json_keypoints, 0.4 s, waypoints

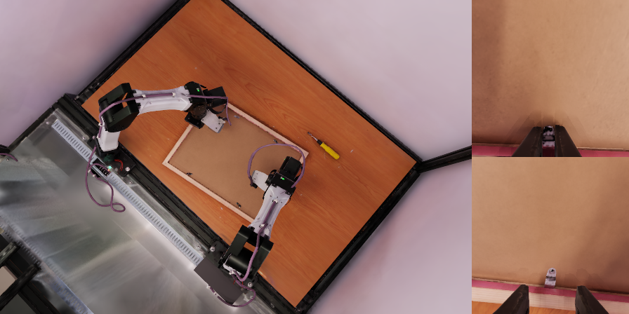R 303 -243 45, 5 0 -100, 96 29 5, 28. L 322 143 25, -1 1 -100, -98 -21 0, 7. Camera 110 -227 1357, 14 13 -98, 67 -74 0
{"right": {"points": [297.2, -242.6, 164.8, 280.6, -249.9, 43.9, 326.1, -236.1, 46.2]}, "left": {"points": [322.6, 141.4, 144.7, 308.6, 140.1, 24.8, 334.9, 145.8, 24.7]}}

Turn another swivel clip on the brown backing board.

{"right": {"points": [298.3, -243.0, 178.5, 288.0, -247.8, 56.6, 333.8, -233.4, 61.7]}, "left": {"points": [319.9, 141.6, 142.7, 309.3, 141.1, 22.8, 328.8, 145.4, 22.7]}}
